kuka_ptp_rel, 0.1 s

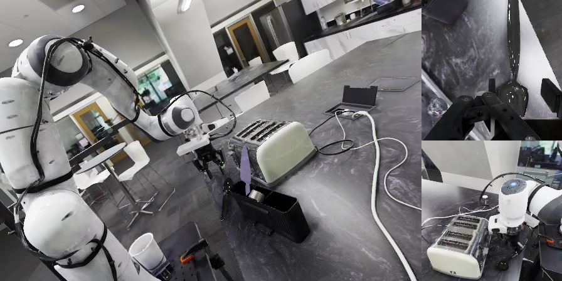R joints 25 17 15 -131 -13 137 -8, 377 302 117, -8 -17 -98, -84 55 -3, 57. Camera 304 -536 522, 14 94 -30, 84 -27 -47

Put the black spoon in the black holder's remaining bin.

PTP_REL {A1 0.00, A2 0.09, A3 0.02, A4 -0.01, A5 -0.01, A6 0.16, A7 -0.02}
GRIP(56.0)
